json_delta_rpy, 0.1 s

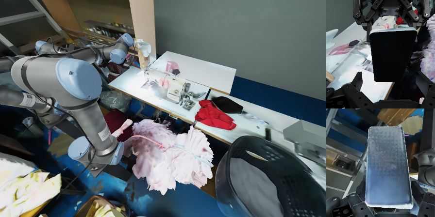R 468 68 401, -34 76 -56, -79 -55 -26, 75. L 448 120 375, 61 -63 -48, -79 -56 -25, 88. Camera 66 -757 855, 52 34 -79, 56 -83 1

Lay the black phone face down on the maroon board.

{"right": {"grip": 0.41}, "left": {"position": {"x": -0.3, "y": 0.3, "z": 0.1}, "rotation": {"roll": -0.1, "pitch": 0.3, "yaw": 0.2}}}
